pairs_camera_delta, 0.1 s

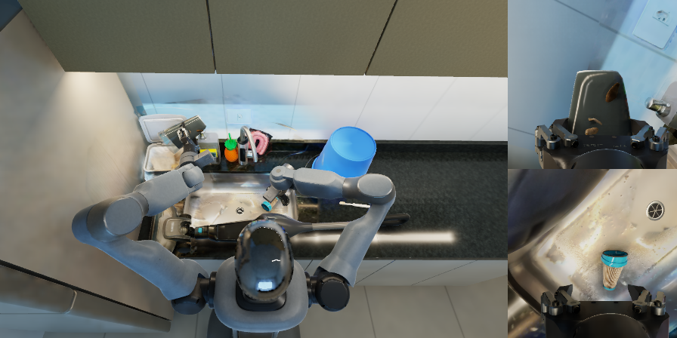R 116 154 1331, 2 40 92, -76 -59 28, 80. L -279 -167 1145, -19 -68 71, 38 61 69, 87. Camera 1204, 2 -56 -83

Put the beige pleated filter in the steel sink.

R: position x=+26 y=-21 z=-49 rotation rx=+0.7 ry=-3.7 rz=-1.0 grip=+1 | L: position x=-10 y=+0 z=-7 rotation rx=+5.7 ry=+4.6 rz=-5.3 grip=-25
